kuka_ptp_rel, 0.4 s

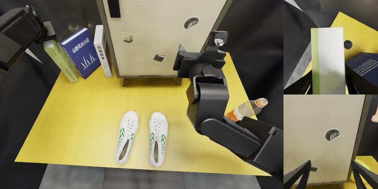R joints -21 25 58 -124 13 -63 54, 524 -134 392, 100 -5 -7, -5 -100 -1, 75. L joints 62 -33 -53 35 64 22 -56, 756 470 237, 40 19 -90, 43 -90 0, 47. Torso joints 12. Base. Camera 217 25 651, 50 -1 -87, 0 -100 1

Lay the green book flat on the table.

R: GRIP(76.2)
L: PTP_REL {A1 0.00, A2 0.00, A3 0.02, A4 -0.40, A5 0.00, A6 0.38, A7 0.12}
L: GRIP(0.0)
